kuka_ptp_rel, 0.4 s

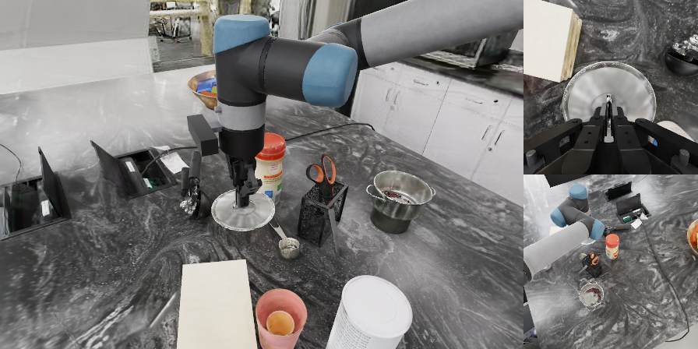R joints -173 -58 83 -114 -90 -50, 657 214 133, -1 0 -100, 84 -55 -1, 4. Camera 390 577 504, 43 -69 -58, -83 -55 4

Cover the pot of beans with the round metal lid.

PTP_REL {A1 -2.95, A2 -8.86, A3 2.66, A4 6.13, A5 -0.32, A6 9.52}
GRIP(0.0)
